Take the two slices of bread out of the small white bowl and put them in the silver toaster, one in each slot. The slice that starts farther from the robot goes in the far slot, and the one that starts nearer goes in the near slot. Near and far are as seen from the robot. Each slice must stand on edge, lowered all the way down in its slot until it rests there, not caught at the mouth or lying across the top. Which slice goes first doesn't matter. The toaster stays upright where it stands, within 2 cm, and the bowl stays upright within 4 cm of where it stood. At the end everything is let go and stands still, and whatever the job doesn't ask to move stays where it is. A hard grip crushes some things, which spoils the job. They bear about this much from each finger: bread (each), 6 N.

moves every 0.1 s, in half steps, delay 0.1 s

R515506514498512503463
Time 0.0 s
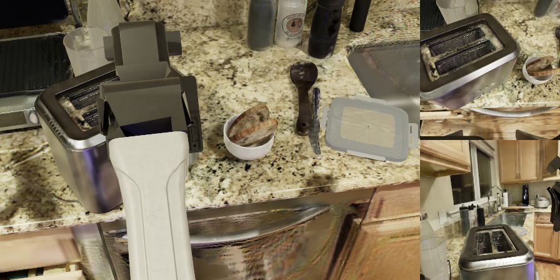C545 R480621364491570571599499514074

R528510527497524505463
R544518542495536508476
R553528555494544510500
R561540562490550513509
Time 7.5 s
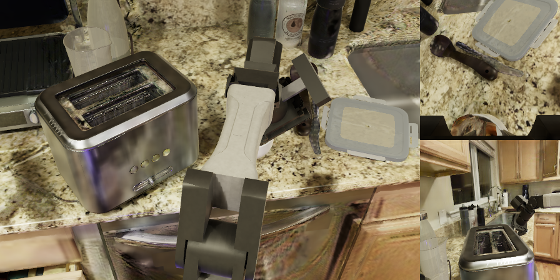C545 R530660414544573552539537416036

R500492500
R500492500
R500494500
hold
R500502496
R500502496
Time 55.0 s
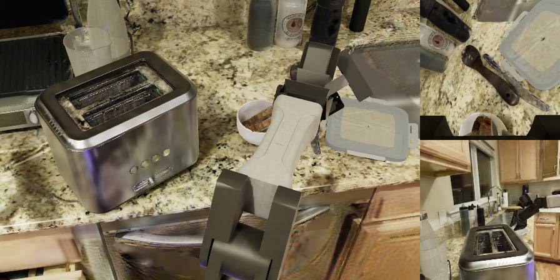C545 R541655422523562575551558437035

R500514523505504496500
R500508523506504494500
R501506522506504494500
R502500520509504494500
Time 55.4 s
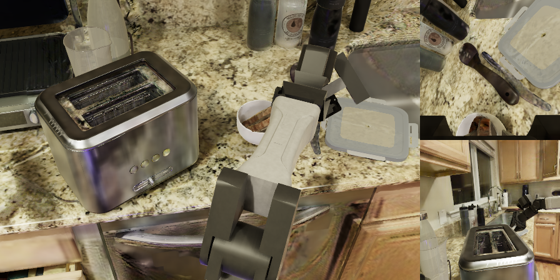C545 R540657423523563574551558436035

R503496518509504494500
R504498517509504494500
R503500514506504494500
R501500513505504496500
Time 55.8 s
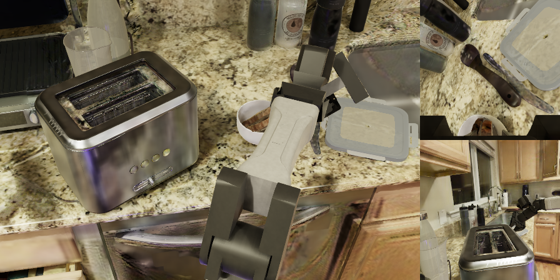C545 R540657424524561575551558437035

R502498508
R502500504
R503504499
hold
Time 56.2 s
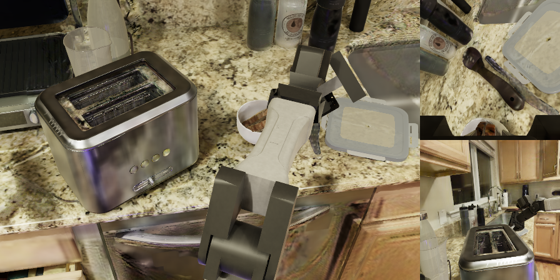C545 R540657426526559576551559437035

hold
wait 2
R500498500500500500495
R500498500500500500495
R500498500500500500495
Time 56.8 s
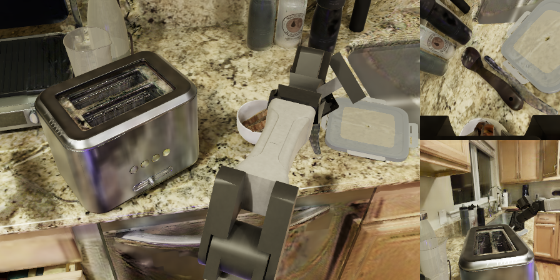C545 R540658426526559576551558437029

R500498500500500500495
R500498500500500500495
R500498500500500500495
R501498498500500500495
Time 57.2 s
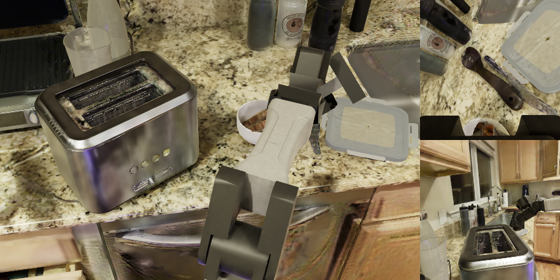C545 R540658426526559576551558437020

R500498500500500500495
hold
hold
hold
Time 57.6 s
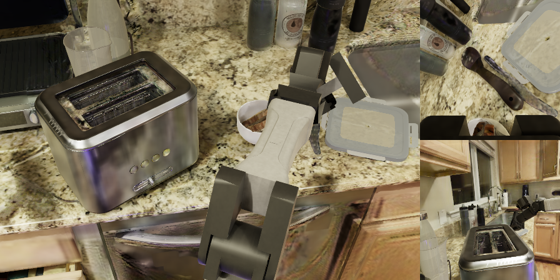C545 R540658426526559576551559437015

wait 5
R499500497496500500500
R500502496494500499500
R500502496492500497500
R499510494489500495500
R498516496486500496500
R496518495486498496500
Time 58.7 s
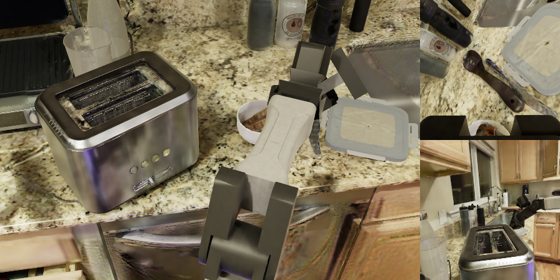C545 R541655426528559576551558436015

R493518496486498496500
R492516495488496497500
R492516495490496496500
R492516495492496497500
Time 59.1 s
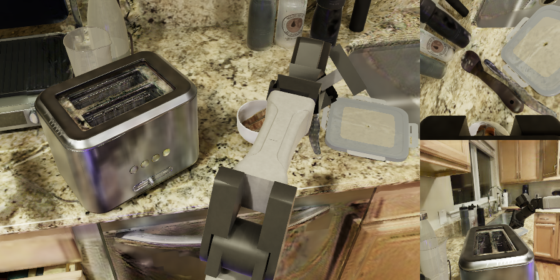C545 R541655426529561574551556434015

R493516493492496497500
R493516493492496497500
R492516495492496497500
R493514496494496499500
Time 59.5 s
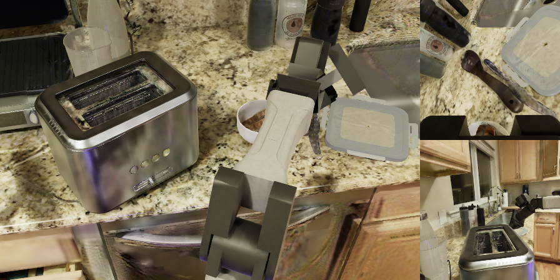C545 R541655426529561574551555434015

R495512497496498500500
R499510497
R501508498
R503506499
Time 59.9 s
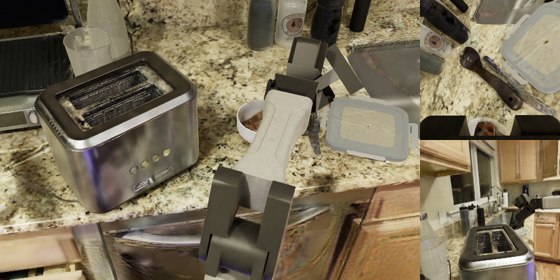C545 R540656426528562573553553434015

R503506499
R501506498
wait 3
R502498501502500501508
R501496503505500503508
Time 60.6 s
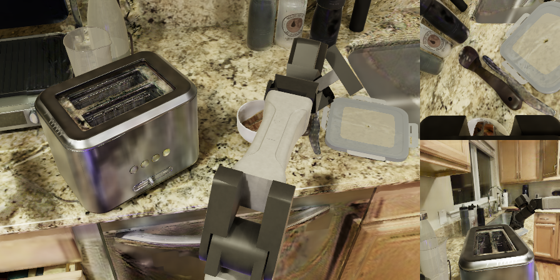C545 R540657426528563573553553434016

R501498503507500504505
R501498503508500505500
R500490504510498504500
R500480504512498503500
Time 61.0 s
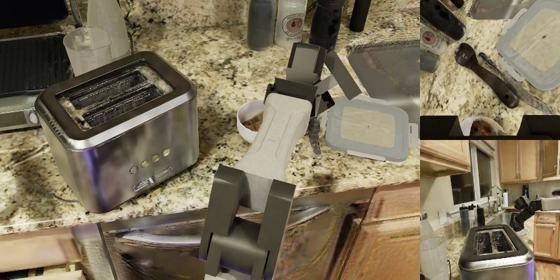C545 R540660425528564571552552433023

R500476504512500503500
R499474502510500504500
R497472501510500504500
R497472498510500504500
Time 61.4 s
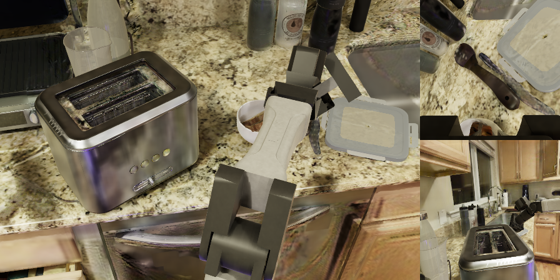C545 R540661426528563572552553433023

R497472498510500504500
R497472498508498503500
R497472501506498501500
R499474502506498501500
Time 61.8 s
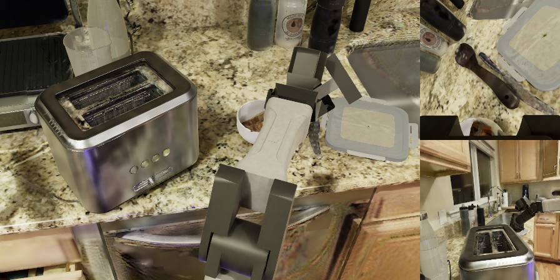C545 R540661425527563573552554434023

R499474502
R499476502
R499478502
R501484503
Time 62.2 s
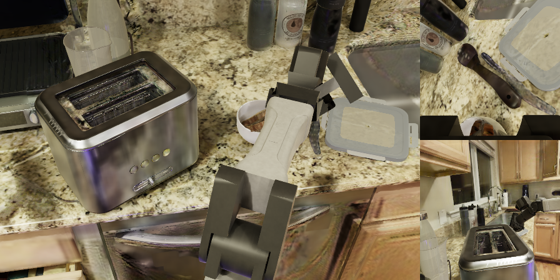C545 R540659425526562574552556435023

R501492503
R502496504
R502496504
R502496504
R501496503
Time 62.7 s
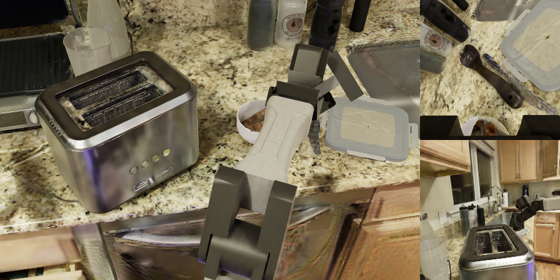C545 R540658426526561575552556436023

hold
R500504500
R500506500
R500506500
R500506500
R500506500
R500506500498502499489
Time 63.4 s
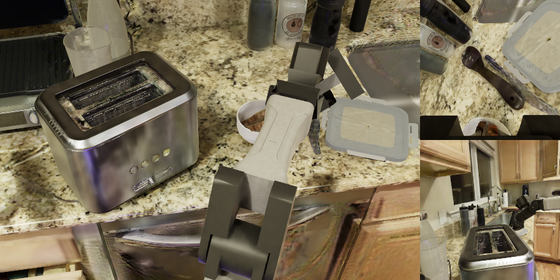C545 R540657426526561575552557436023

R500506500498500499489
R500506500
R501506498
R500506500
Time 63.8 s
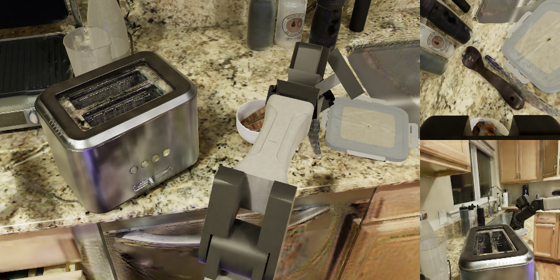C545 R540657426526561575552557436012

R500506500
R500506500
R501504498
R500506500
R500504500
R500504500
R501504498
R501504498
R500504500
R500504500
R500504500
R500504500
R500504500
hold
R500498496
R500492493
R502486489
R503478483
R507468478
R510460473
R513448468500498500500
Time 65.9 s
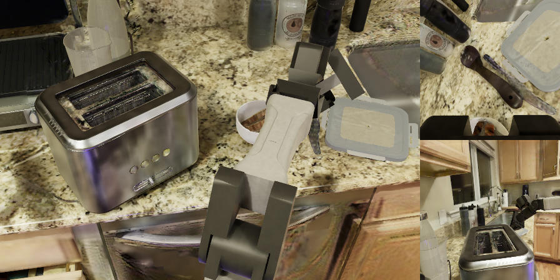C545 R540657425526562574551556435012

R515438465
R514430466
R511424471506498499500
R503420480508498498500
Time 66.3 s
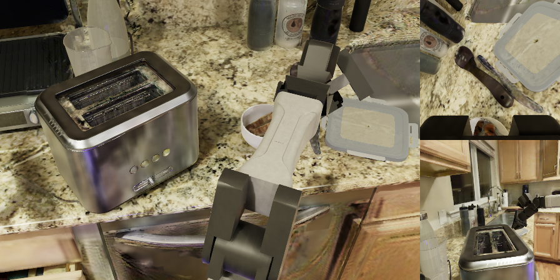C545 R543656421526565571551554433012

R499418487510498499500
R493424496510498499500
R490434501507500500500
R485446509507500500500
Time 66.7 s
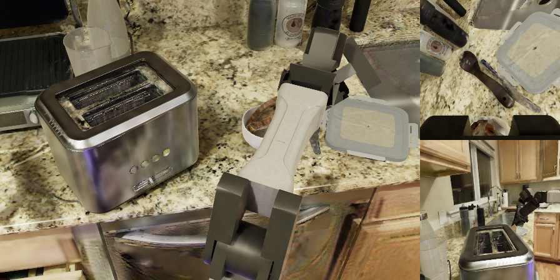C545 R544648420527564572551554433012

R482466517
R484498518
R481520519494498506500
R482532514491500506500
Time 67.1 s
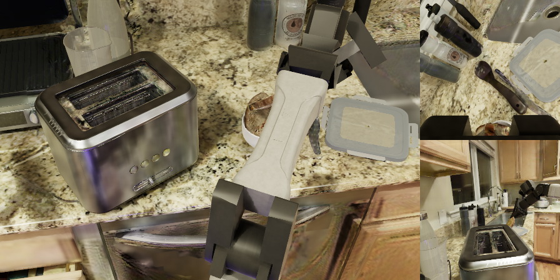C545 R543637423528558577553557438012

R488526511494502506500
R490514513
R494506510
R495506508
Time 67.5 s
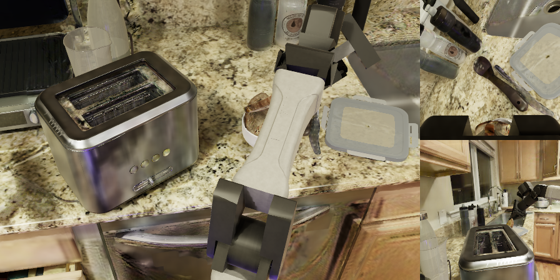C545 R542639424526560576554556437012

R494512506
R497516505
R496514507
R496512507
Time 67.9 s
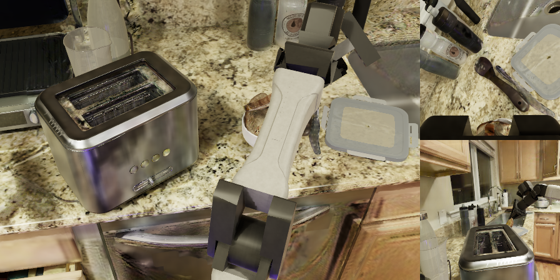C545 R541638424526560576554556437012

R496512507
R497508505
R501504503
hold
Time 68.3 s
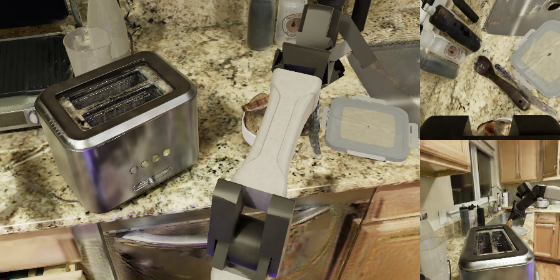C545 R541640425527561575552556436012

hold
R503496499
R503496499
hold
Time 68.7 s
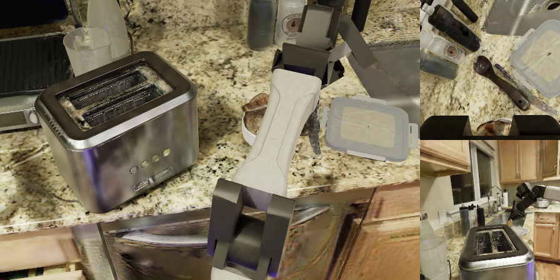C545 R541640425527561575552557436012

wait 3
R504498493500498500500
R506492487
R507484481
R511476471501500498500
R504458463501504494500
R493436458502506489500
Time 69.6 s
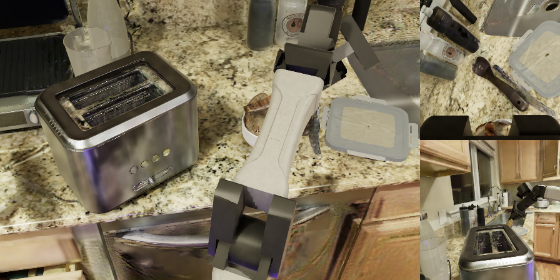C545 R542641424527562574551556434012

R463388458512512484500
R440350453520516479500
R439366462520512484500
R428364464524518480500
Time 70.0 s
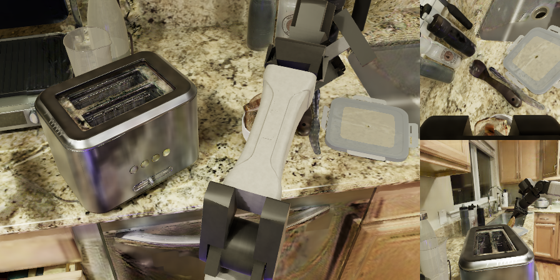C545 R538633419535559573550554432012

R433378463525528478500
R427384462528536470500
R415366466536538466500
R420366466538532465500
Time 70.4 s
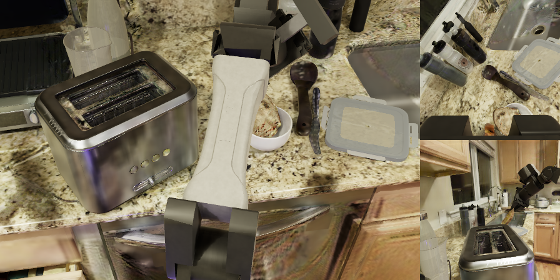C545 R524619415547550572551551431012

R438374464537528467500
R456390458532528468500
R483414466525524475500
R475428465519518474500
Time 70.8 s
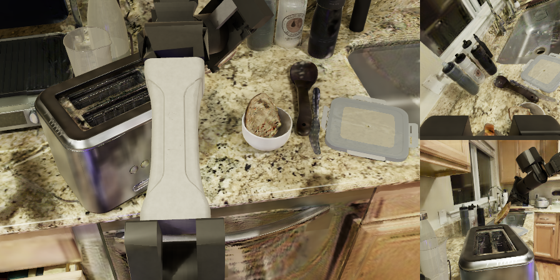C545 R508607412560533573554551432012

R456436461512512470500
R437436454508508465500
R447434460510506473500
R452434456510506473500
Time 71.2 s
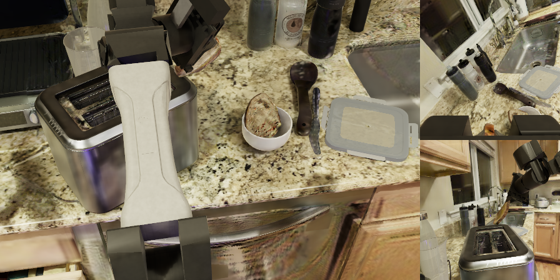C545 R498604410566525571558542431012

R453438454507506474500
R445442449505504470500
R452446456505502477500
R449452457504500479500
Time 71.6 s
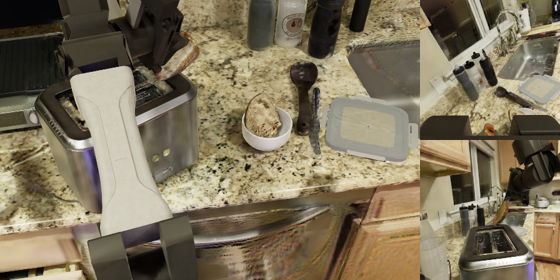C545 R488601406568517571564532430012

R456454458504502482500
R457460459504502482500
R456466461503500483500
R469468466505500489500
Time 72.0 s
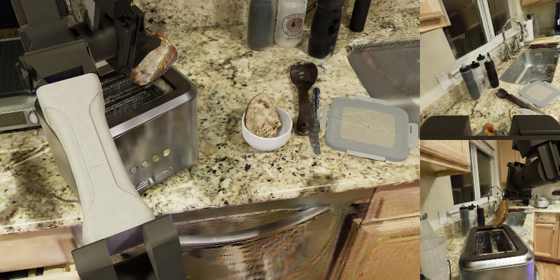C545 R478599402568511572569523431012

R482468472505502492500
R490470478508502495500
R491476480506502494500
R487482483505500496500
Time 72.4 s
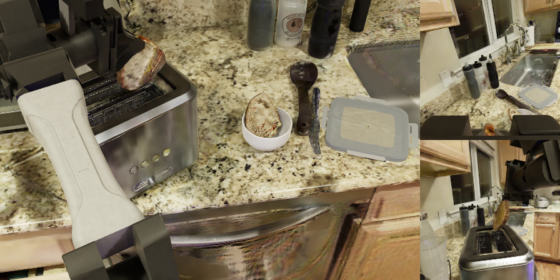C545 R473599400569508572570518431012

R486484484
R486484484506500499500
R487488487504500498500
R486490489
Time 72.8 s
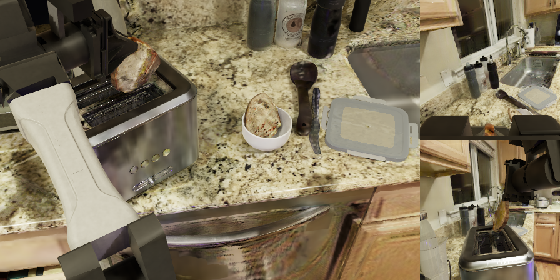C545 R470599399568507573571516431012

R492490490
R495492492
R499492494
R498492496
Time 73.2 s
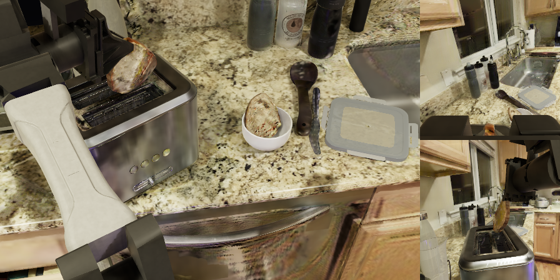C545 R469599398568507573571515431012

R498492496
R498492496
R498494496
R500492496
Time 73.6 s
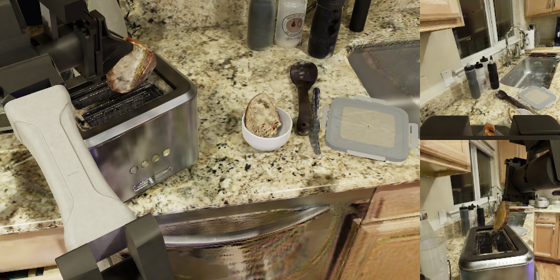C545 R469599399569506572571515431012

R503488495
R504486493
R504488493
R505488492
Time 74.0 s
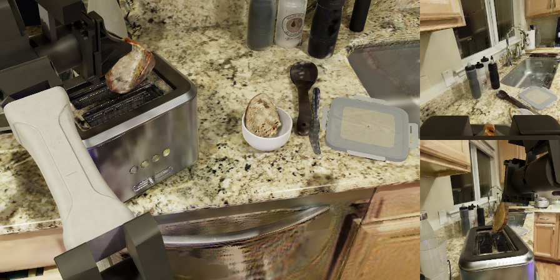C545 R468599399568506573571516432012

R504490493
R503494495
hold
hold
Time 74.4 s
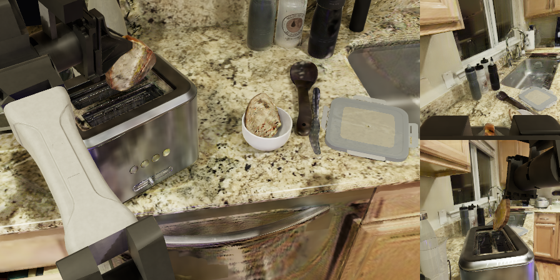C545 R469597398569505573571517432012

R499506502
R499504502
R499504502
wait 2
R494526499495510490500
R489548495488522481500
R478572501484524476500
R472582511484524476500
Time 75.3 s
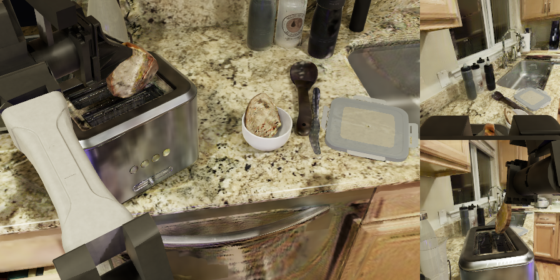C545 R468600397572504569568512428012

R473586521484520480500
R477588526485516483500
R481580523487512487500
R484570518489510488500
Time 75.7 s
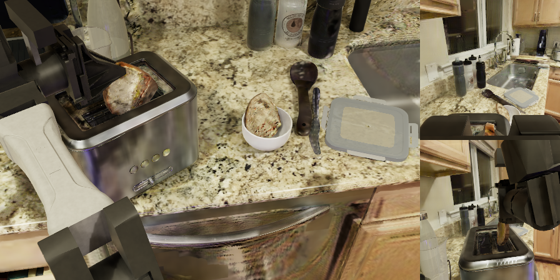C545 R465610398578501563563501422012

R484564518490508489500
R486554515491504492500
R488552516491502492500
R489550514493502493500
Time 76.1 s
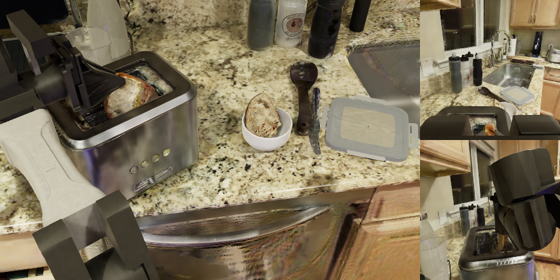C545 R464616399580501560560497420012

R489550514493502493500
R488552516491502492500
R488552516491502492500
R489552514491502492500
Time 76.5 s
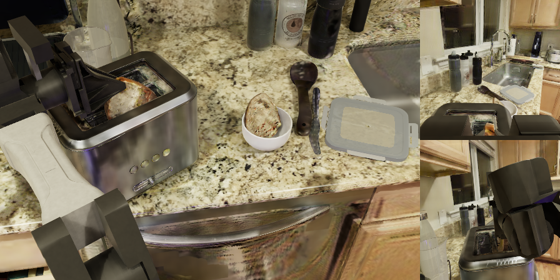C545 R463618399580501560560496420012

R489552514491502492500
R490546513493502493500
R490540513493502493500
R491536511493502493500
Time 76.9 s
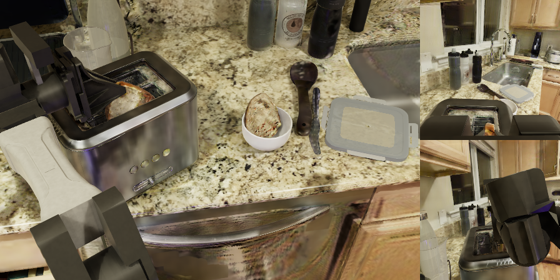C545 R463621399580501560560494420012

R491532511494502494500
R494534510494502494500
R494536510494502494500
R495532508494500494500
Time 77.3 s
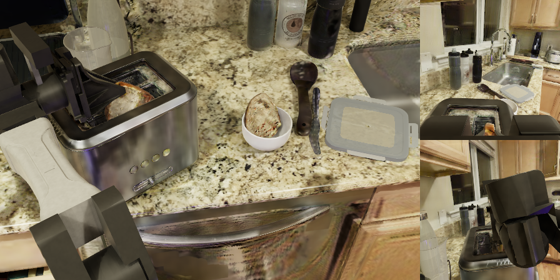C545 R463622400580501560560493420012

R497520505496500495500
hold
hold
hold
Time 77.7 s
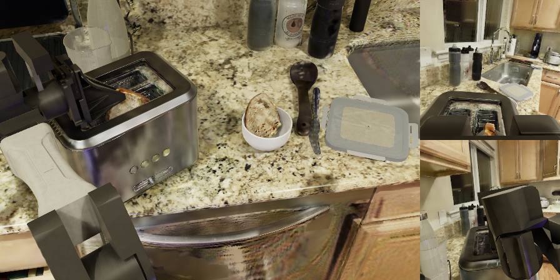C545 R462625401580500560559490420012

hold
hold
hold
hold
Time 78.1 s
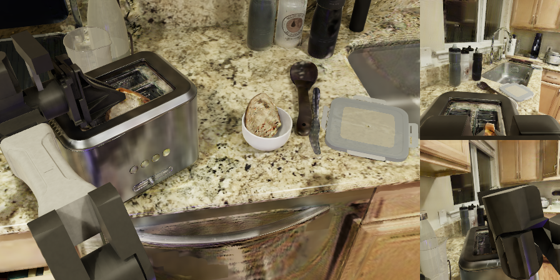C545 R462625401580500560559490420012

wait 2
R500498500500500500527
R500498500500500500527
R500498500500500500516
hold
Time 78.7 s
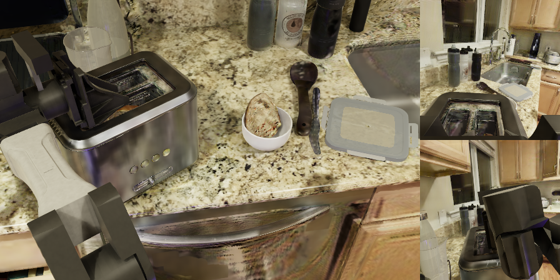C545 R462625401581500559559490420041

hold
hold
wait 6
R526492511496496500500
R553484521490494501500
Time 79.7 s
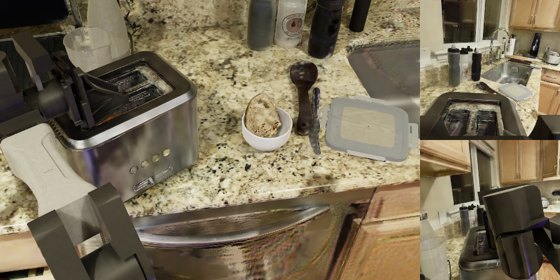C545 R462625401581500559559490420038

R565480524487492501500
R591476524486494503500
R599474522489494507500
R594462516492492509500
